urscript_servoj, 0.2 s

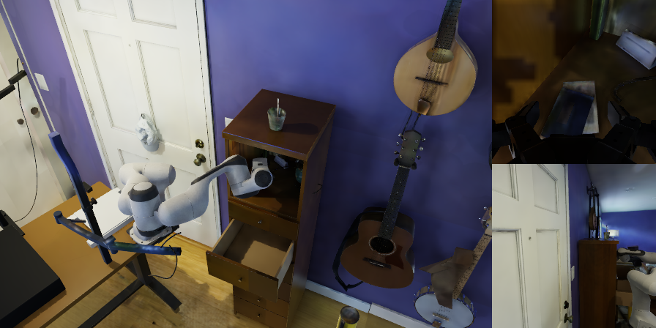R joints 39 -74 -87 -127 -29 120 -118, 348 381 -336, -51 56 -65, 74 67 0, 82. Camera 1179 -681 856, -50 59 -64, 77 64 -1
servoj([0.6835, -1.3000, -1.5140, -2.2159, -0.5045, 2.0870, -2.0511])
rq_move(10)

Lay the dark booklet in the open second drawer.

servoj([0.6944, -1.2956, -1.5218, -2.2149, -0.5076, 2.0929, -2.0427])
